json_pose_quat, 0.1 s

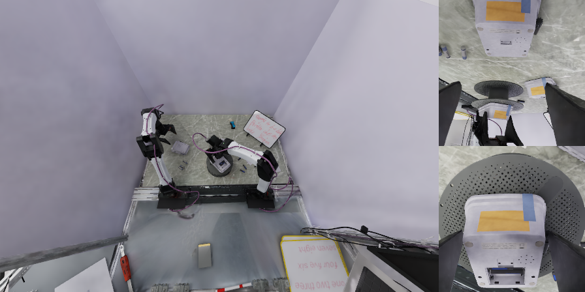R 239 3 116, 28 26 -92, 67 -75 0, 95. L 377 354 145, -8 -20 -98, 96 -28 -2, 96. Camera -160 12 972, 50 -3 -87, 1 -100 3
{"right": {"position": [0.239, 0.003, 0.116], "rotation": [0.071, -0.917, -0.349, -0.182], "gripper": 0.095}, "left": {"position": [0.377, 0.354, 0.145], "rotation": [0.059, 0.794, 0.597, -0.093], "gripper": 0.096}}

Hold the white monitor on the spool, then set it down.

{"right": {"position": [0.236, 0.000, 0.133], "rotation": [0.071, -0.917, -0.349, -0.179], "gripper": 0.096}}
